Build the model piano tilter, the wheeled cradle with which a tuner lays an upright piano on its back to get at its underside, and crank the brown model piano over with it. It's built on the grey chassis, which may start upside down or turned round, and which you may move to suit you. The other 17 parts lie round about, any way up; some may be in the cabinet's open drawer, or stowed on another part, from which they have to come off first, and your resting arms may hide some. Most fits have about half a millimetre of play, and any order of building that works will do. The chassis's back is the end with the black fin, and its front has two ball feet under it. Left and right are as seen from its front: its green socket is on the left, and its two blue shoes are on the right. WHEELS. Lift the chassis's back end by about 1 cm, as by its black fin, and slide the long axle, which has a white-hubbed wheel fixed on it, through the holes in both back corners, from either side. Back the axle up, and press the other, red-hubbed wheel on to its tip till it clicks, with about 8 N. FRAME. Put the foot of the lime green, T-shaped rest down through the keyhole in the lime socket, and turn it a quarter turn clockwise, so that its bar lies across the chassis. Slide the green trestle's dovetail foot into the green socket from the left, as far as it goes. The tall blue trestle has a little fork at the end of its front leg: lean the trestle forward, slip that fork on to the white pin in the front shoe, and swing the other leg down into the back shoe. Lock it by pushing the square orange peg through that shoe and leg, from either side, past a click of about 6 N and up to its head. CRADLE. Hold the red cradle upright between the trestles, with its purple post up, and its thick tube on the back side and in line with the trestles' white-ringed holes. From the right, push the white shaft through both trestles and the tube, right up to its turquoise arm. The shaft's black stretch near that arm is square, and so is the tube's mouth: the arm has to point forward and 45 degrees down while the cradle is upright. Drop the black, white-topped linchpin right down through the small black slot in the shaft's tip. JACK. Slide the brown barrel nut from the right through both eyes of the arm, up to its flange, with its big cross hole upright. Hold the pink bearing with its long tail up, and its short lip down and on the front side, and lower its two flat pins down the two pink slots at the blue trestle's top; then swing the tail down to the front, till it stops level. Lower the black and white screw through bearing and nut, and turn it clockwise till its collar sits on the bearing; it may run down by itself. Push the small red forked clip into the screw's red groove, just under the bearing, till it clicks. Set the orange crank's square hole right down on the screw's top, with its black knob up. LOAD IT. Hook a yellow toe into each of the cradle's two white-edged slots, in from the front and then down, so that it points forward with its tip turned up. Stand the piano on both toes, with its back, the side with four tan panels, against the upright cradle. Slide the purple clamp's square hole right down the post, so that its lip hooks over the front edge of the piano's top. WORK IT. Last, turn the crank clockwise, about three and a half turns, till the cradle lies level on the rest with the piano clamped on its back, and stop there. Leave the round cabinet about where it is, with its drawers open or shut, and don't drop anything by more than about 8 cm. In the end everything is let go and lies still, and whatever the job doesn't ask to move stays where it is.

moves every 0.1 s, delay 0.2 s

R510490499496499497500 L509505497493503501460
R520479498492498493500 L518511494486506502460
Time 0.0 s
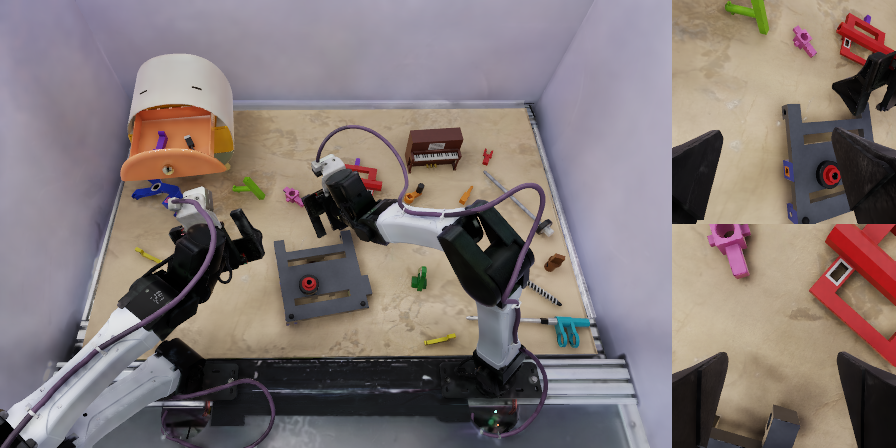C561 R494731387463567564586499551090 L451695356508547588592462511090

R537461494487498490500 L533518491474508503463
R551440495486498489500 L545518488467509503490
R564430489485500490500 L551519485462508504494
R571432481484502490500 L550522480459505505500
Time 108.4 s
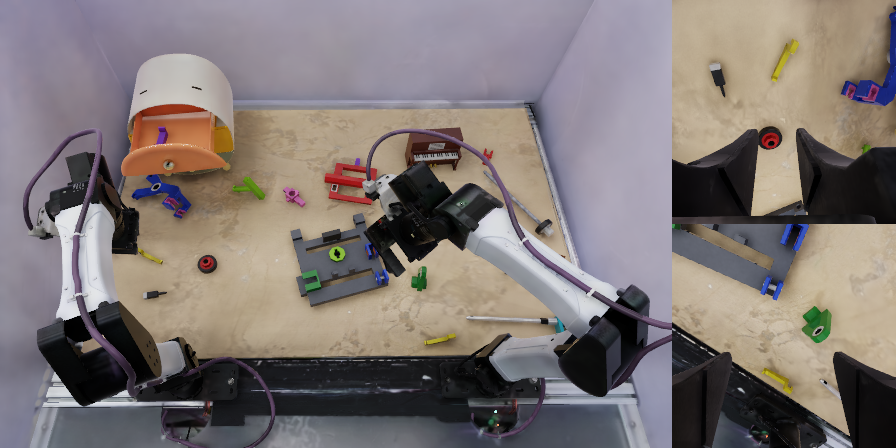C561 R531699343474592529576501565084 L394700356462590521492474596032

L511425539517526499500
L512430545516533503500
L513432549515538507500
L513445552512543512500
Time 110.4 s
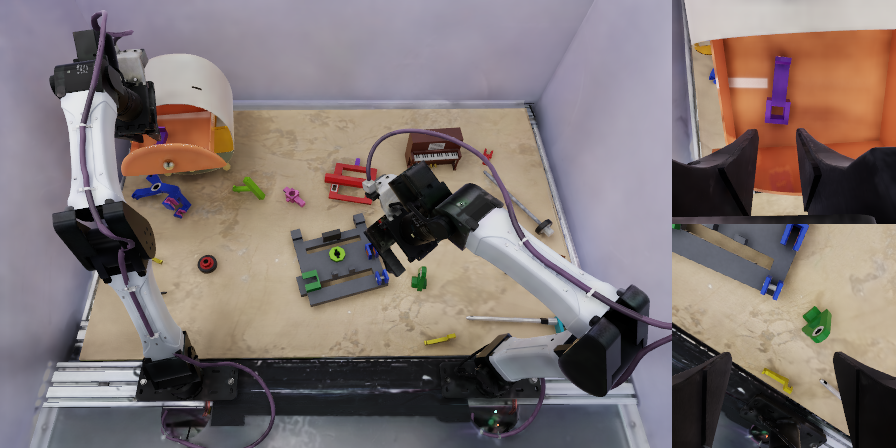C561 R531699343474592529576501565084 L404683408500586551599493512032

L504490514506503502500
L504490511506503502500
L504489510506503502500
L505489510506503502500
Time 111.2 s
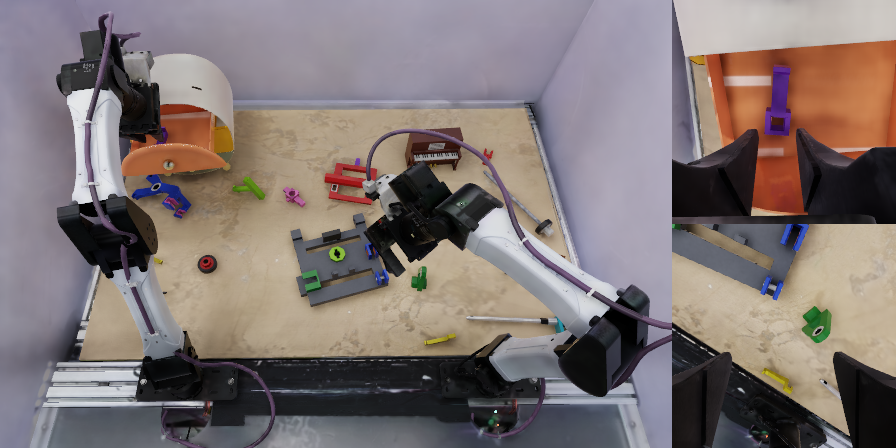C561 R531699343474592529576501565084 L404685411500586551599495509032

L499495505503500500500
L500496502
L500497500
hold
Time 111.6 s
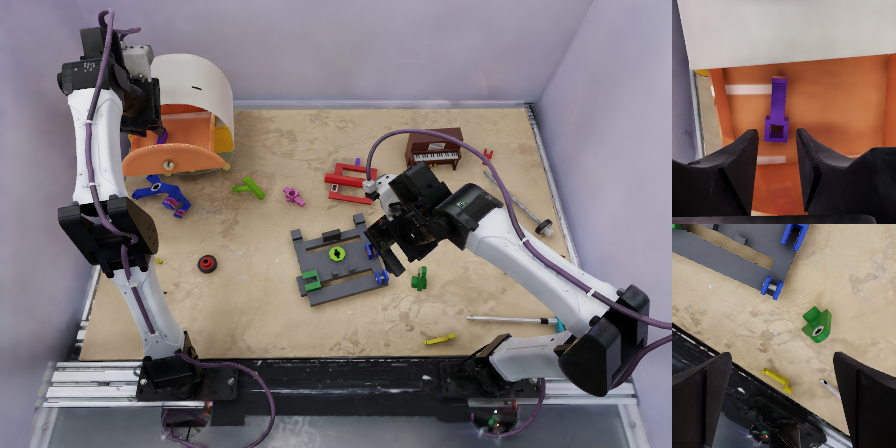C561 R531699343474592529576501565084 L404683413499584554600495508032

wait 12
L501506501
L500510503498500500500
L501518505497500500500
L500524507496500500500
L500528509495500500500
L500530510495500500500
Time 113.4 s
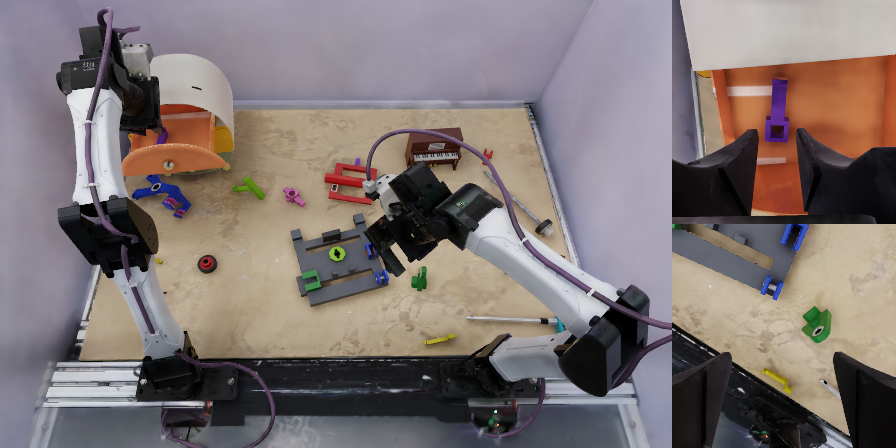C561 R531699343474592529576501565084 L404683413499584554600496508032

L501528509495500500500
L502523508497500500500
L502520507
L501517507
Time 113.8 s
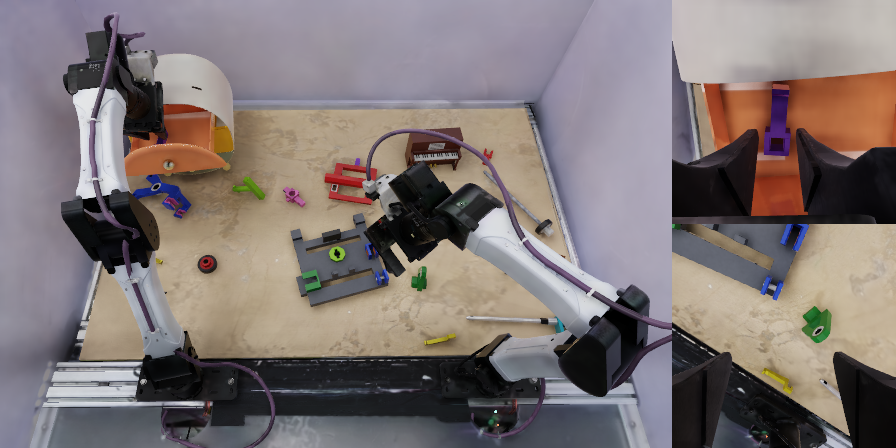C561 R531699343474592529576501565084 L404688414500586551600495508032

L501517507498500500500
L501516507498500500500
L501517507
L501514506
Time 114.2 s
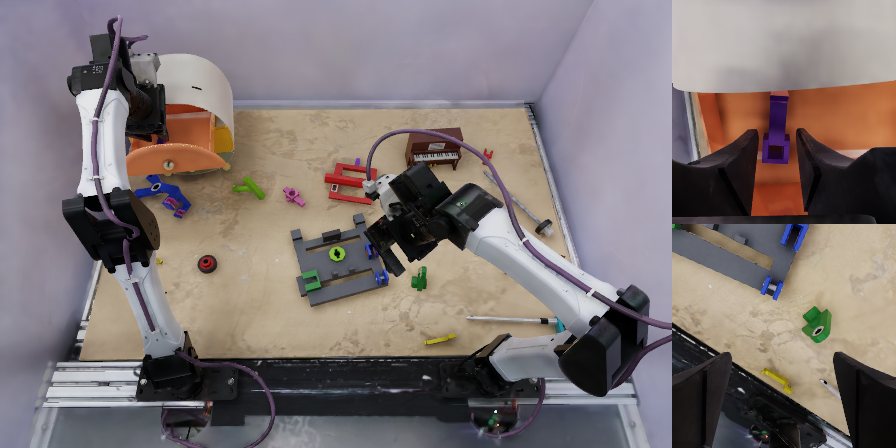C561 R531699343474592529576501565084 L404691415500587550600495508032

L501510506
L502508505
L501508505
L502508505
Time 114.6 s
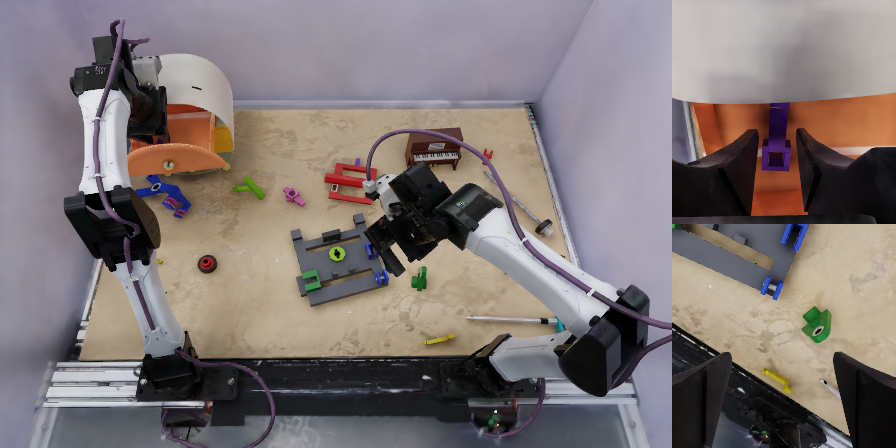C561 R531699343474592529576501565084 L404693415501587549600495508032

L501509504
L501509502
L500507500
L499504500
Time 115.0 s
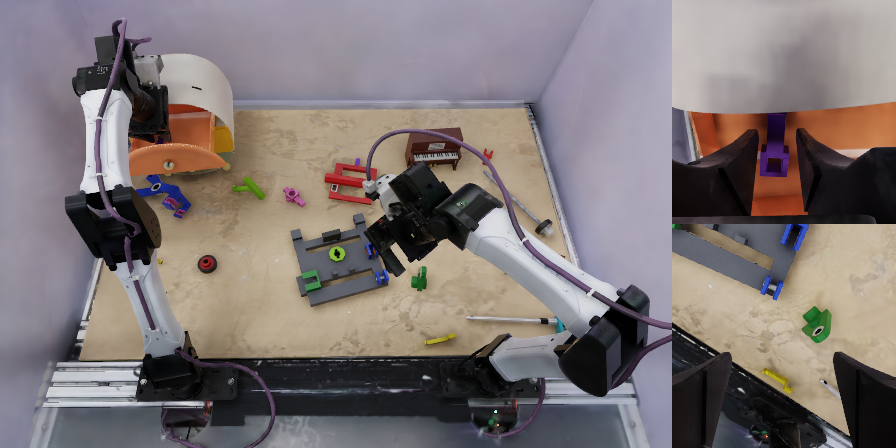C561 R531699343474592529576501565084 L404693416501587550600495508032

L500500500
hold
hold
hold
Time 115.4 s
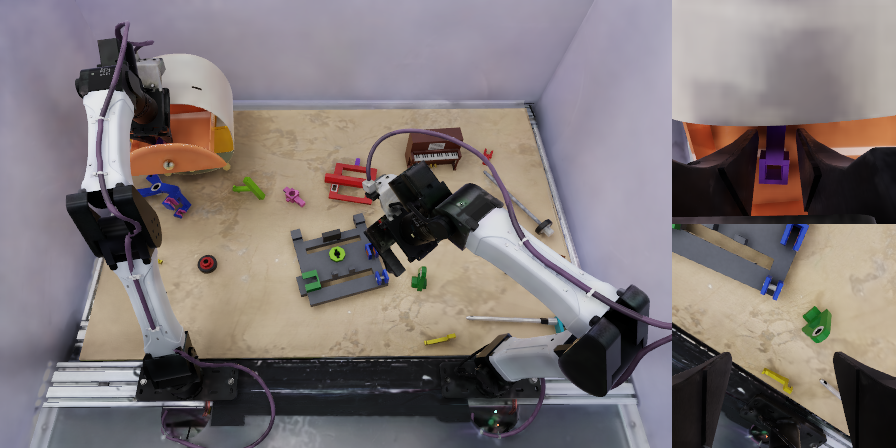C561 R531699343474592529576501565084 L404695417500587549600495508032

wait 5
L500499499500499500468
L500499499500499500468
L500499499500500500479
L499499499500500500487
L500499499500500500487
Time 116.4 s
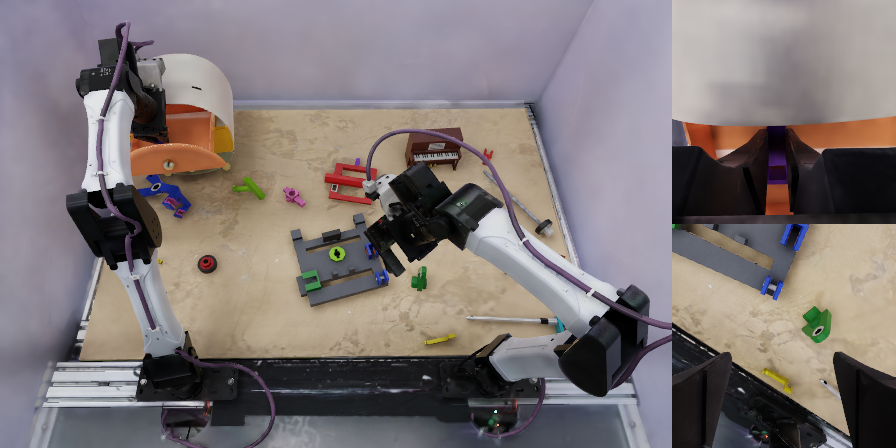C561 R531699343474592529576501565084 L404695417500587549600495508013

L500499499500500500487
L500499499
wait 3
L499493497
L499487494
L498476489502500501490
L497468486503500501490
L498464482505500501490
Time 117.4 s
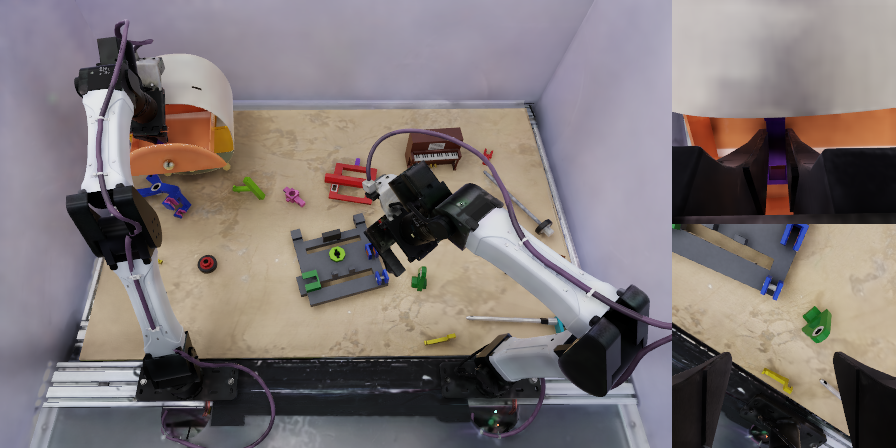C561 R531699343474592529576501565084 L405693416500587549600495508013

L499453481507500501490
L499446480510500501490
L499444479511500501490
L496449476509503501490
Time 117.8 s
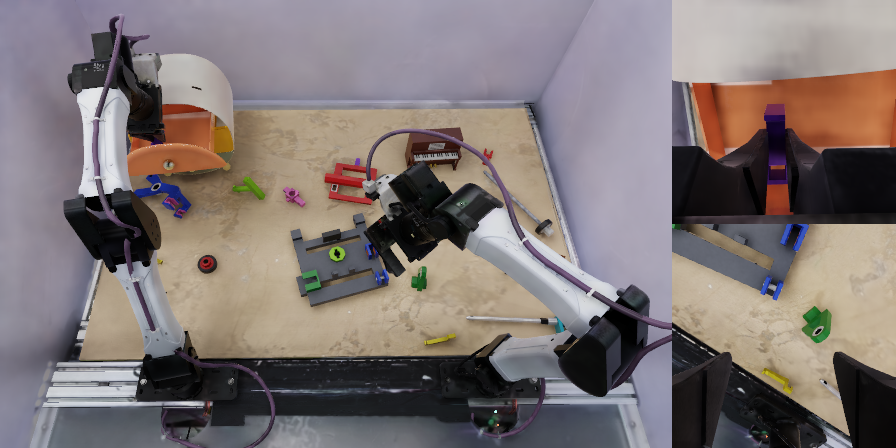C561 R531699343474592529576501565084 L405688413500587550600495508013

L494453474508505501490
L490460469505511501490
L489466464501516500490
L488468455500522500490
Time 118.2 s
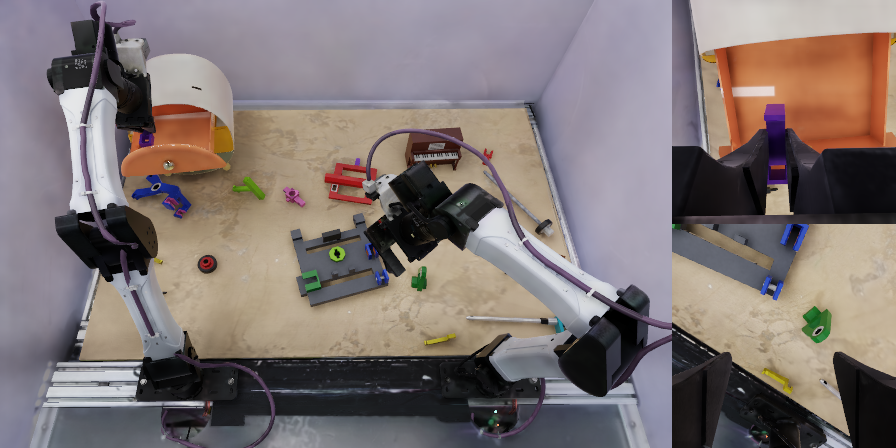C561 R531699343474592529576501565084 L405675408499583556600496507013

L488469451501527500490
L495479438502534502490
L503480428505541503490
L528486425509546507490
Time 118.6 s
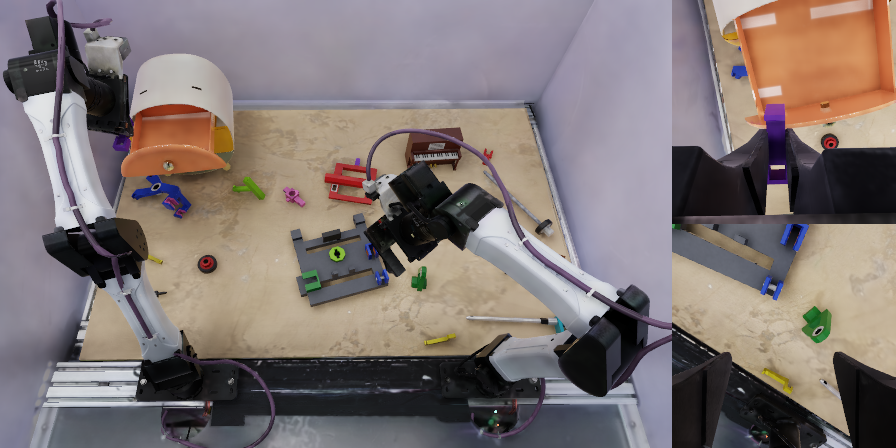C561 R531699343474592529576501565084 L399667397507583556600497492013

L549490432514550510490
L567507446516551513490
L572516463519550516490
L573523476521549516490
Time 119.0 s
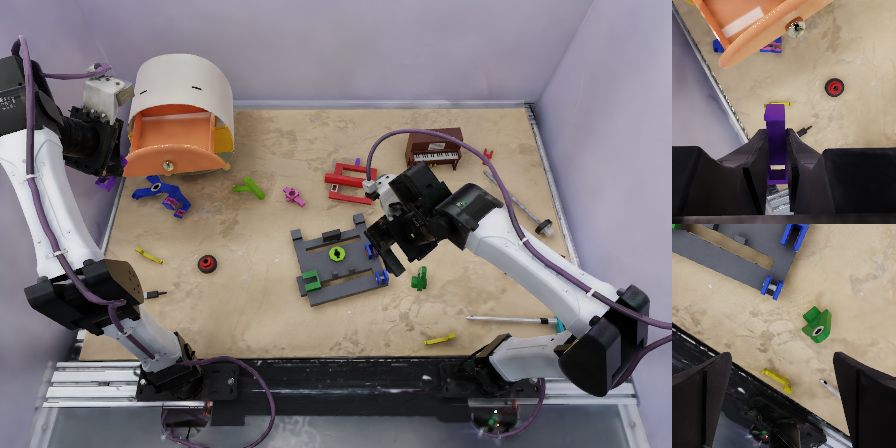C561 R531699343474592529576501565084 L405666372522583551590502457014

L570525483523547516490
L566528486522545514490
L563532486521542513490
L557539485516539510490
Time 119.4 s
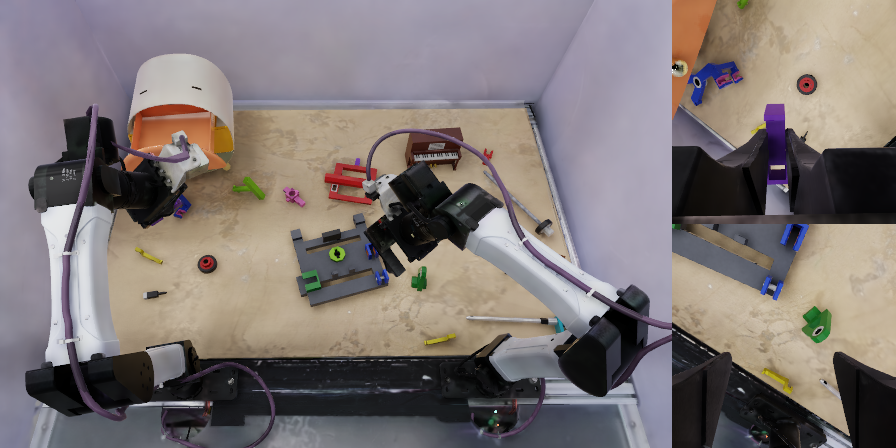C561 R531699343474592529576501565084 L430675357536580548558521421014

L553546484512537508490
L545553482506533506490
L541558481501530505490
L535563478495526505490
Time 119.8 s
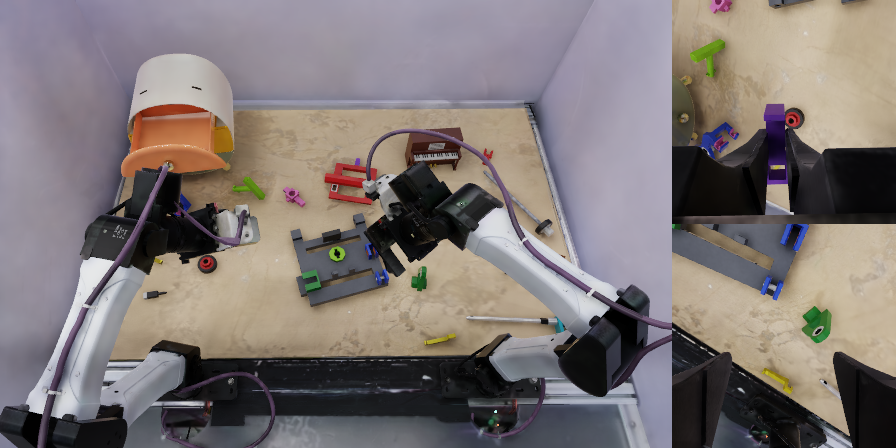C561 R531699343474592529576501565084 L449689347548579538518533407014

L531566477491524504490
L524571475486519504490
L519575474481516504490
L515566476481512503490
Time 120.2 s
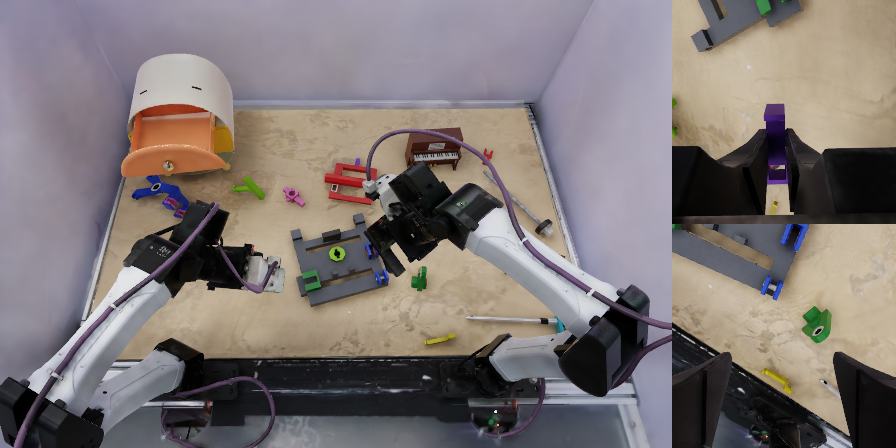C561 R531699343474592529576501565084 L459712336549586514488522403014

L513555479482509501490
L512536485487506498490
L510525488490504496490
L509514491494504495490
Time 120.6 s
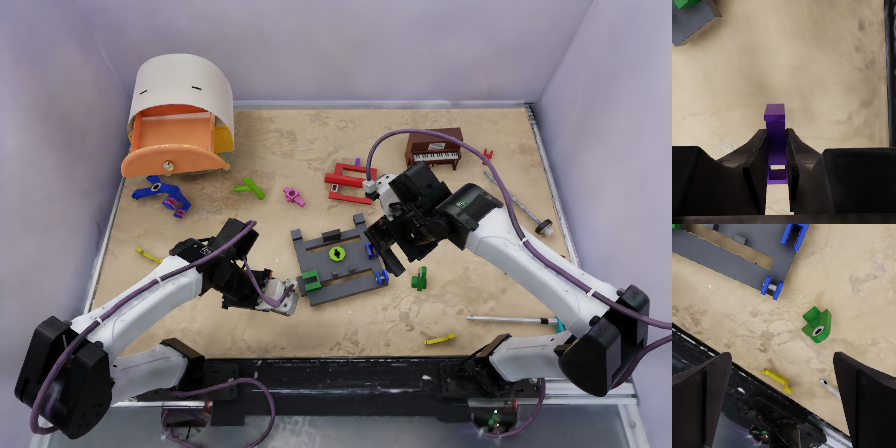C561 R531699343474592529576501565084 L460731329542590492480501402014

L508508492496503495490
L506505492497503496490
L505504491496503496490
L504505490496503497490
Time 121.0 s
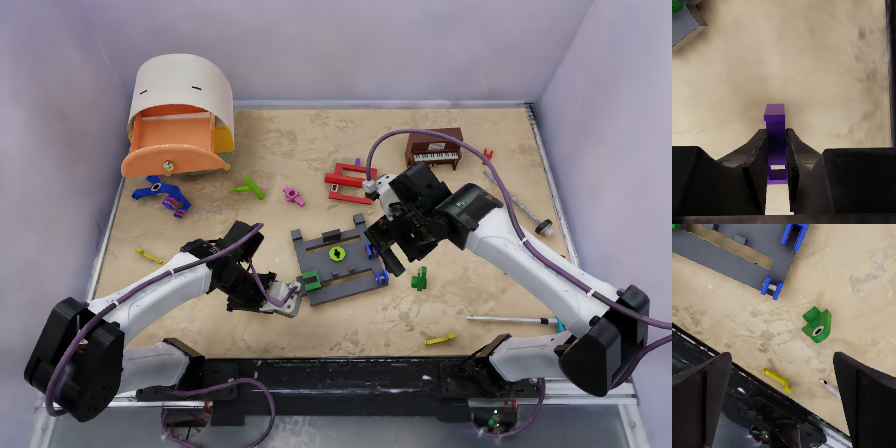C561 R531699343474592529576501565084 L461734329543590491479500402014

L503505489495503497490
L502504491496503498490
L502502494497502498490
L501501496
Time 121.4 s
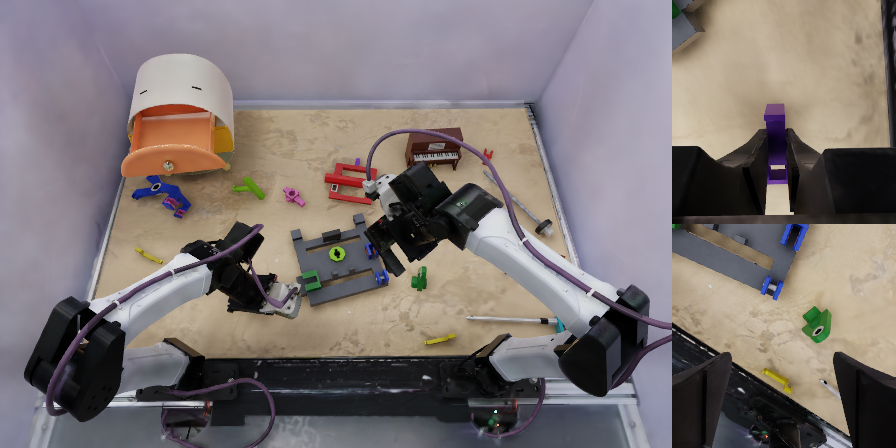C561 R531699343474592529576501565084 L462734328544589489478499402014

L500500498
hold
hold
L498503501
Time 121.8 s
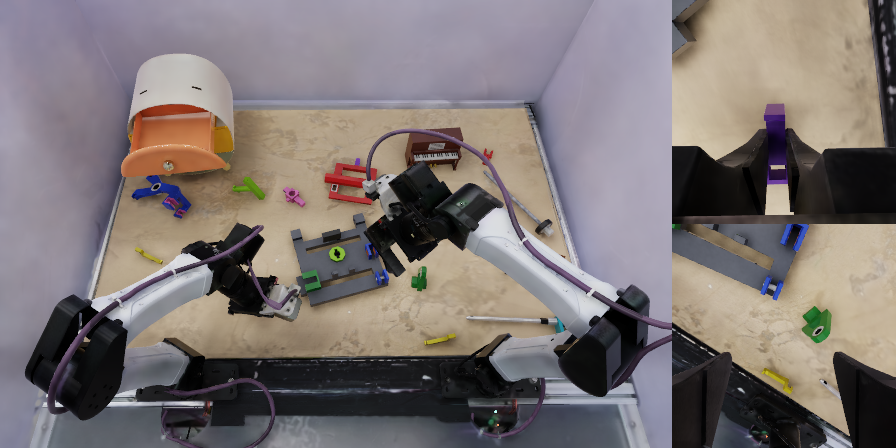C561 R531699343474592529576501565084 L463735327546588486476497403014

L498506501
L498507501
L499509502500499499490
L500508504
L500508505
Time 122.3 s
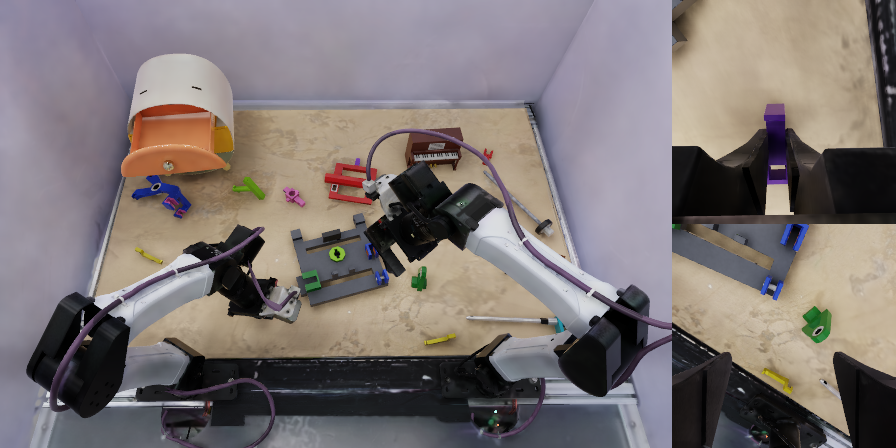C561 R531699343474592529576501565084 L462736326545588485476496403014

L500508505
L500508506
L500507505
L500504506
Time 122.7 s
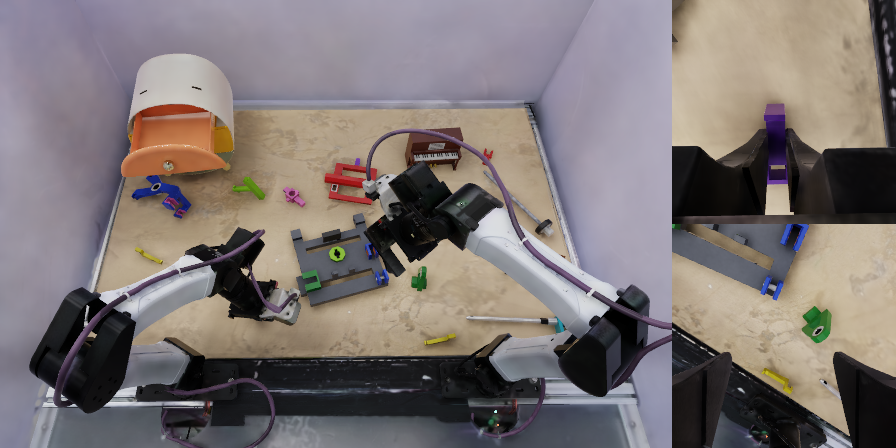C561 R531699343474592529576501565084 L462739325546588484476495403014

L500502506
L500501505
L499501504
L499501504
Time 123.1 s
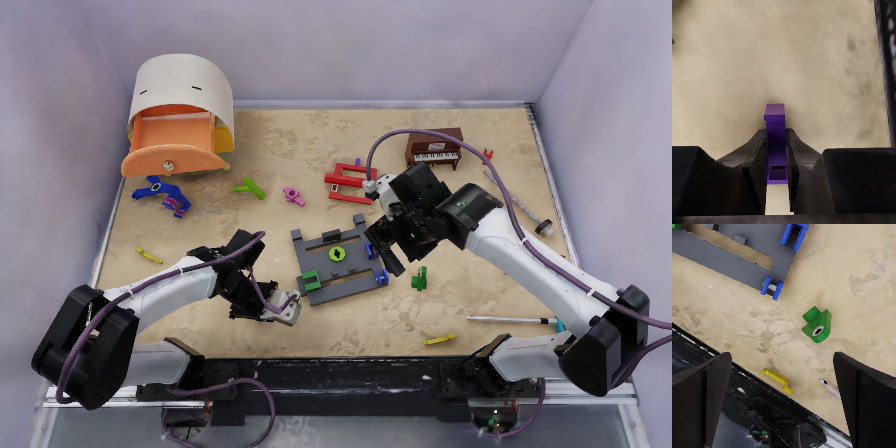C561 R531699343474592529576501565084 L462740326546587484475496403014

L499501504
L499501504
L499501503
L499501503
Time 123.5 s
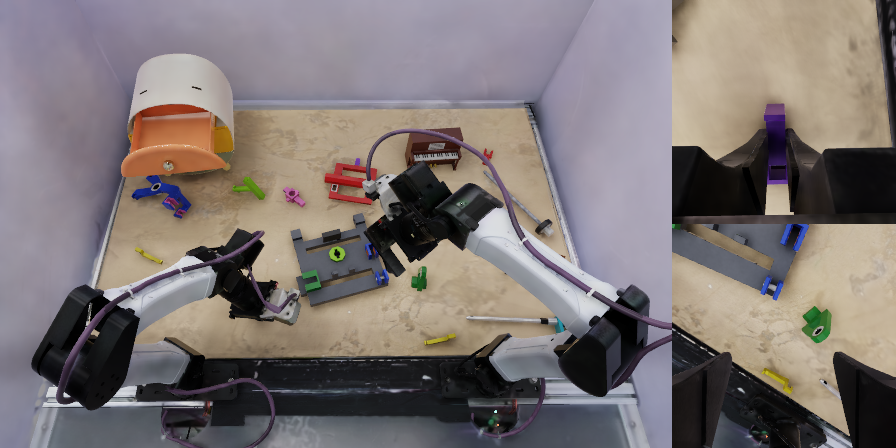C561 R531699343474592529576501565084 L462740326547587485476496403014

L499501502
L499501502
L500500500500500500490
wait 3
L500500500500500500514
L500499499500500500514
L499499499500500500513
L498499496
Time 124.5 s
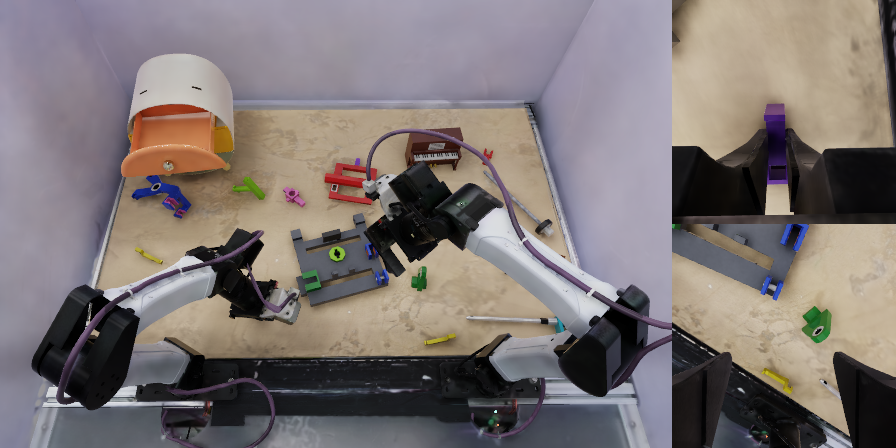C561 R531699343474592529576501565084 L463740327548587486476497403019

L498499496
L498499496
L498499496
L498499496
L498499496
L498499496
L498499496
L498499496
L498499497
L499499498
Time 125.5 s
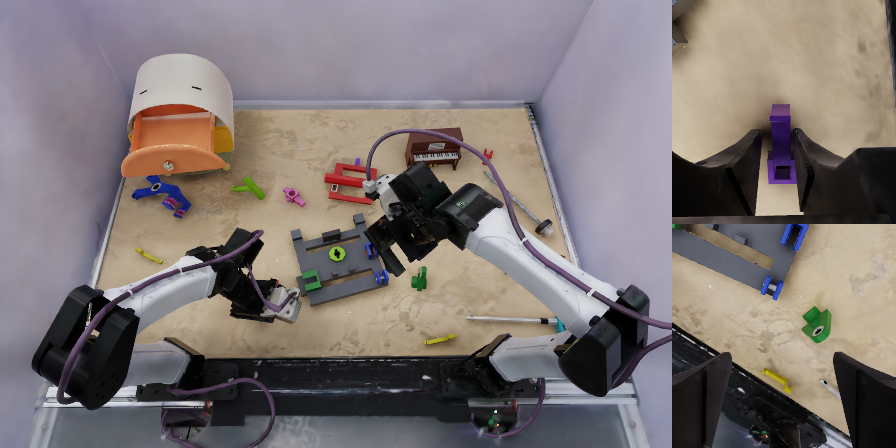C561 R531699343474592529576501565084 L463740327548587486476498403026

hold
L501499503
L502499503
L502499503
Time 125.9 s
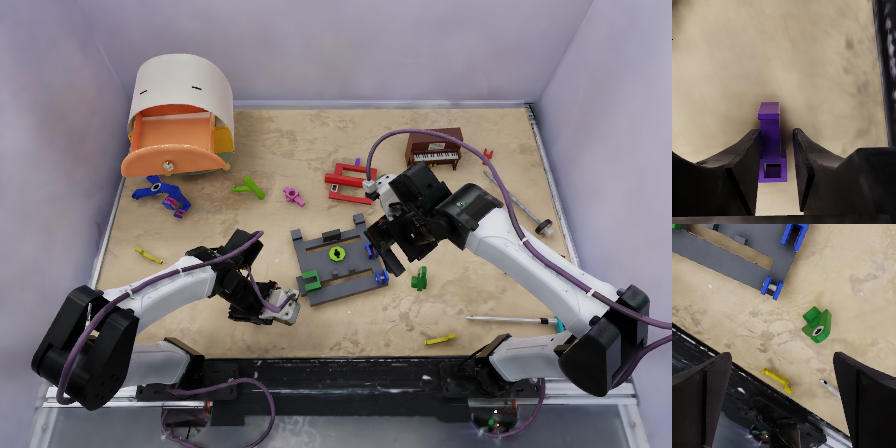C561 R531699343474592529576501565084 L462740325547587484476495403026

L502499503
L502499503
L502500503
L502500503
L501500503
